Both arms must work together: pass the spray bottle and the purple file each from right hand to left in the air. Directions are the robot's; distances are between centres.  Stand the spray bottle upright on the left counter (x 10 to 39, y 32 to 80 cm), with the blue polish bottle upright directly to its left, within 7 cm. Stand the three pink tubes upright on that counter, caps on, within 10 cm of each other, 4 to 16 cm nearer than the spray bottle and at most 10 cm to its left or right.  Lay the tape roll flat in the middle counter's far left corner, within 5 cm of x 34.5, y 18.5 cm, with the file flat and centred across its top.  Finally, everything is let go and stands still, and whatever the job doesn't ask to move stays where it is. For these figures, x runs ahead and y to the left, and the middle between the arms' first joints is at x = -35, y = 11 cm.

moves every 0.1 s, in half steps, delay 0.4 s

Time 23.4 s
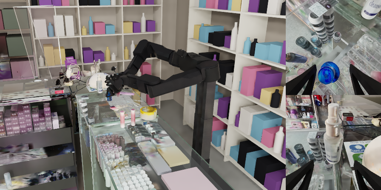C520 R431664779408532476474499597073e505597838 L441674734440574529544500590060e521626663

L495498492
L496498492
L498498495500500500460
L498498495500500500460
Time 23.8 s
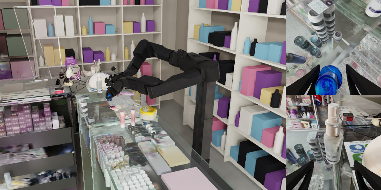C520 R431664779408532476474499597073e505597838 L440677734439574529543500590047e520627665

L498496495500498500468
L498498495500498500469
L499498497500500500469
L499470497
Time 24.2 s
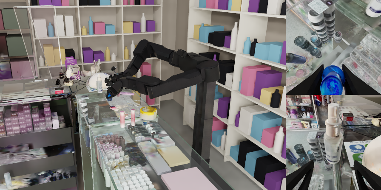C520 R431664779408532476474499597073e505597838 L440677734440574529543500590033e520627665

L499442496
L497426497
L497422503
L501454509
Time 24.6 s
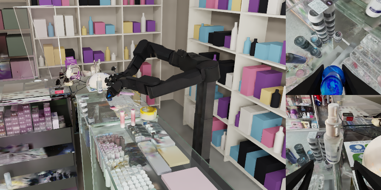C520 R431664779408532476474499597073e505597838 L440677734440575529543500590032e520627665

L504480508
L504492506
L504492506
L504492506
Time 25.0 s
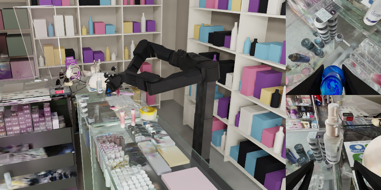C520 R431664779408532476474499597073e505597838 L439666732439575528542501591032e520621663

L504492506
L503492503
L499492502
L500494500
L500496500
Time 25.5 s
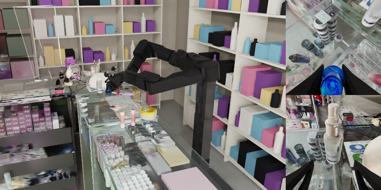C520 R431664779408532476474499597073e505597838 L439666733440575528542500591032e520621663

hold
hold
hold
L499482485
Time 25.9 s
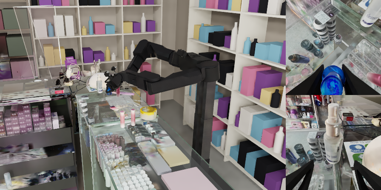C520 R431664779408532476474499597073e505597838 L440665733440574528543500590032e520621663

L498464470
L494454423
L496458392
L496476363
L498484359
L500490364
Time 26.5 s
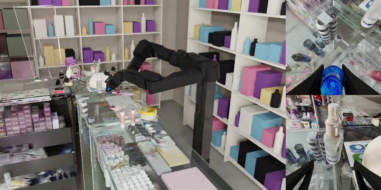C520 R431664779408532476474499597073e505597838 L440661729440575529543500590032e522618659

L501490368
L502490365
L504490359
L507492351500492500490
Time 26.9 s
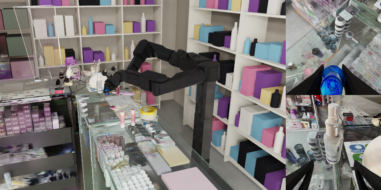C520 R431664779408532476474499597073e505597838 L440656703440574529543500590032e529615641

L511494351500492500490
L518494356
L523492355
L528492353500494500490
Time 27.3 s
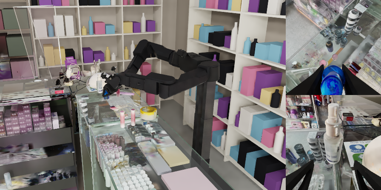C520 R431664779408532476474499597073e505597838 L442654678440574530545500589032e539613627

L531492354500494500490
L536496353500492500490
L540498355500492500490
L543514358500492500490
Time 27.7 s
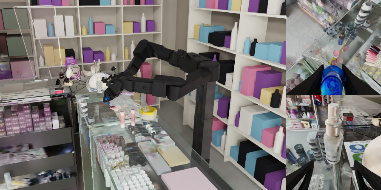C520 R431664779408532476474499597073e505597838 L447652652440574530545500589032e550612617

L542526360500492500490
L539558380501492498490
L534588393499490496490
L529618432501494492490
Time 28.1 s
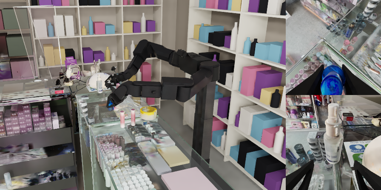C520 R431664779408532476474499597073e505597838 L456651626440574530546500589032e560611610

L520626456501494492490
L511606483499496491490
L503584503501500492490
L499562508
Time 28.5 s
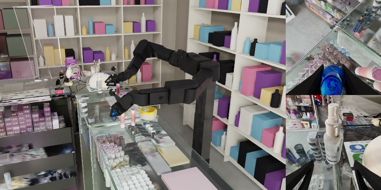C520 R431664779408532476474499597073e505597838 L462658606437572530544501590032e564613607

L502560501
L507550498498498495527
L508538501498498493527
L507520505498502495523
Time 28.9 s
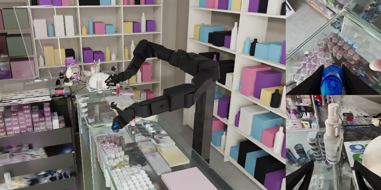C520 R431664779408532476474499597073e505597838 L463672602437572529543500590032e562619608

L506510502499502496506
L504476501
L501446498
L495402507
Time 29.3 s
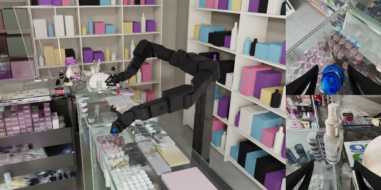C520 R431664779408532476474499597073e505597838 L463676601437573528542501591054e561620609

L493380519
L488390555499506504500
L483406583499508502500
L482440621498512499500
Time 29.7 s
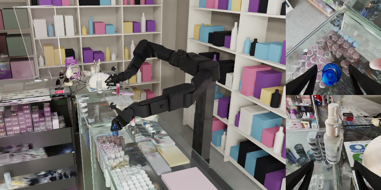C520 R431664779408532476474499597073e505597838 L464667601440575528541499591057e562616608

L478458639497512501500
L479484658500514500500
L476500661500514500500
L477510670498518499500
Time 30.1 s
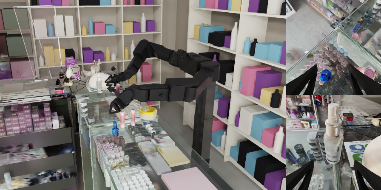C520 R431664779408532476474499597073e505597838 L461648610439574528541499591057e565609607

L481520665498516499500
L487526659499514497500
L494532657499512497500
L500538658499512496500
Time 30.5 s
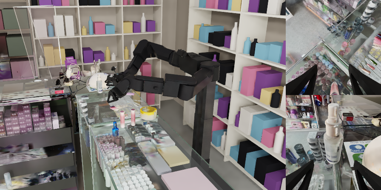C520 R431664779408532476474499597073e505597838 L456643635439574529543500590057e562608609

L507542662499514496500
L509540658498514495500
L513538658498514495500
L516538655499512497500
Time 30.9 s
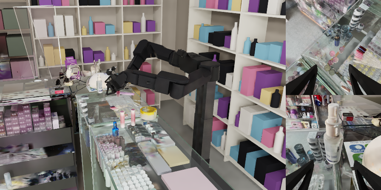C520 R431664779408532476474499597073e505597838 L452642663439573532547500588057e552609616

L521540654499510497500
L525542654498510495500
L526538656498512495500
L528534653499512497500
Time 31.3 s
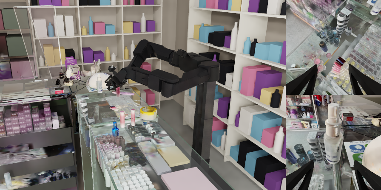C520 R431664779408532476474499597073e505597838 L452645695441573535551500586057e539611628

L529536649499508497500
L529536632499506497500
L526532622499508497500
L518530585499504497500
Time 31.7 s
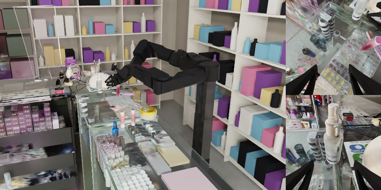C520 R431664779408532476474499597073e505597838 L456648724443573537555500584057e529612643

L509528558
L503526527
L497524508
L499522502
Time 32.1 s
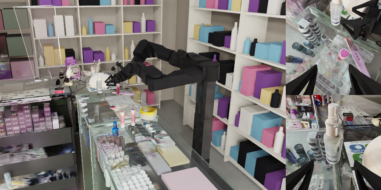C520 R431664779408532476474499597073e505597838 L460650745444573539558500582057e522613657

L499522502
L501522504
L501522504
L502516505
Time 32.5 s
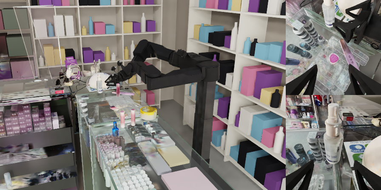C520 R431664779408532476474499597073e505597838 L461650750444573539558500582057e520614662

L501506504
hold
hold
hold
hold
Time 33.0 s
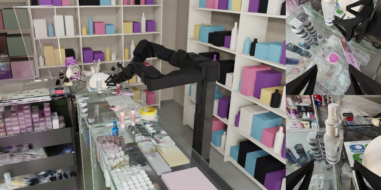C520 R431664779408532476474499597073e505598837 L461653750445574539558500582057e520615663

R479510494 L492526505
R458520487 L483550511
R436532483 L480576514
R430536481 L476582515
R438530490502504501494e461508443 L477568511499498497494
R447524494502504501494e469504451 L479556505499498497494
R469514497504502501485 L487528502498498499485
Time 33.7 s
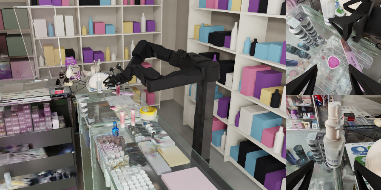C520 R426666777409532474473500596073e502598834 L459659752444573539558500582057e520619665

R486506503502502501488 L493510495498498499489
R500512506501502498494 L498498499500500500494
R501510504 L498496499
R501510504 L499496497
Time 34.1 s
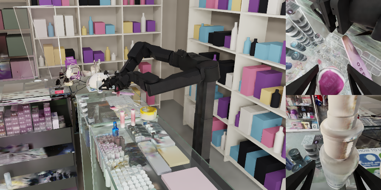C520 R416671773408531475473500596064e496600825 L455671755445574539558500582049e519625670

R501510503 L498496499
R499508502501500498460 L500496500500500500460
R497504501501500498460 L498496499500500500460
R497500501500500500460 L500496500500502500476
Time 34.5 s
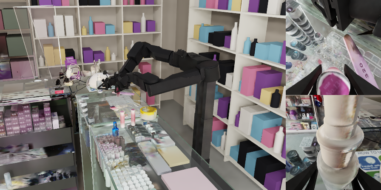C520 R415671774408531475474500597054e495600824 L454672754445574538557500582040e519626671

R500500500500500500461 L498496499500500500477
R501500498500500500461 L499498497500500500477
R501500498500500500461 L499498497500500500477
R503472497 L499470497
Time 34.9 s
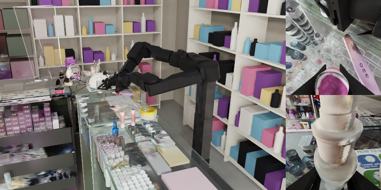C520 R415672774408531476474500597040e495600824 L455672755445574538558500582024e519626671

R504442499 L501442498
R505422498 L497426501
R503420499 L501428504
R505454504 L503462503
R506478502 L503482503
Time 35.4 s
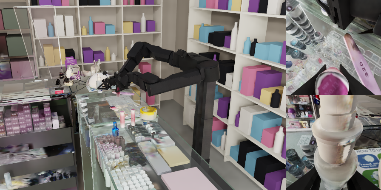C520 R415671774409533476475499597040e496599825 L455671754446576537557500582024e519625670

R506494502 L504494501
R505494504 L502494501
R505494504 L502492501
R505494504 L502494501
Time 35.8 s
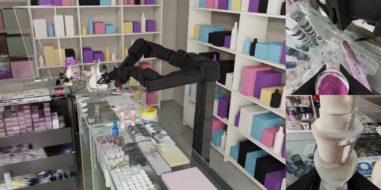C520 R415660774408532476475500597040e498594827 L454661754445575538557501582024e518619670

R503494503 L502494501
R499492502 L501494498
R500492500 L499494497
R500494500 L499498497
